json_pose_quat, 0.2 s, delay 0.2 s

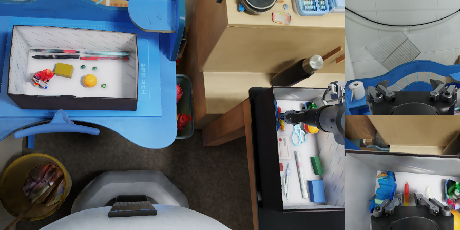R 326 -463 78, 26 12 -96, 8 -99 -10, 27. L 414 325 327, 93 -27 -26, -28 -96 0, 90. Camera 153 0 906, 21 -14 -97, -4 -99 13
{"right": {"position": [0.326, -0.463, 0.078], "rotation": [0.054, -0.989, -0.035, -0.132], "gripper": 0.027}, "left": {"position": [0.414, 0.325, 0.327], "rotation": [0.083, 0.787, -0.112, 0.601], "gripper": 0.090}}

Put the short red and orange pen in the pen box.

{"right": {"position": [0.328, -0.464, 0.077], "rotation": [0.054, -0.989, -0.034, -0.134], "gripper": 0.026}}
